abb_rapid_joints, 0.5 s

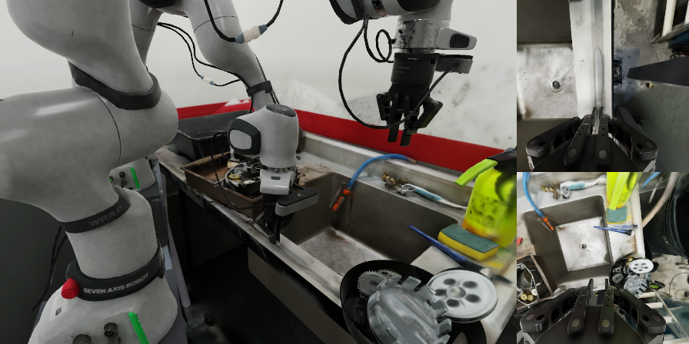R joints -51 8 56 -114 -7 118 3, 569 -259 321, 0 0 -100, 9 -100 0, 28. L joints -38 32 -10 -127 12 157 17, 347 -119 23, -2 0 -100, -97 -25 2, 11. Camera 65 -701 503, 34 85 -40, 93 -37 0
T_ROB_R: MoveAbsJ [-51.3,8.0,56.2,-114.1,-7.2,117.6,2.5], vmax, fine, tool0;
T_ROB_R: g_MoveTo 28.3;
T_ROB_L: MoveAbsJ [-38.5,31.6,-9.6,-127.3,12.5,157.3,17.2], vmax, fine, tool0;
T_ROB_L: g_MoveTo 11.0;

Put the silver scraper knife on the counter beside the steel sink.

T_ROB_R: g_MoveTo 28.2;
T_ROB_L: MoveAbsJ [-39.3,33.7,-8.5,-124.8,12.7,157.2,16.1], vmax, fine, tool0;
T_ROB_L: g_MoveTo 0.0;
